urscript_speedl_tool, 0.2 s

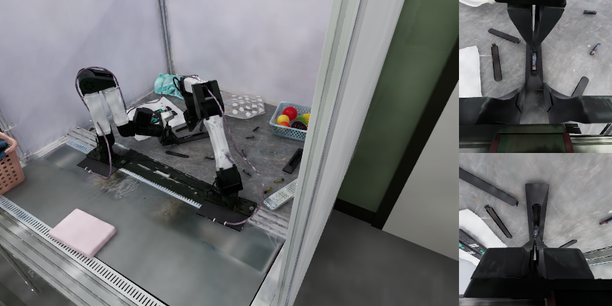R -183 844 1210, 14 98 12, 38 6 -92, 0. L -260 884 1177, 86 38 34, 37 0 -93, 44. Camera 902, 0 64 77, 100 0 0

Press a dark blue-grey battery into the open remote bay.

speedl(in_tool([0.000, 0.005, -0.002, -0.02, 0.00, 0.01]), a=5) # right
rq_move(255) # right
speedl(in_tool([0.000, 0.000, 0.000, 0.00, 0.00, 0.00]), a=5) # left
rq_move(255) # left
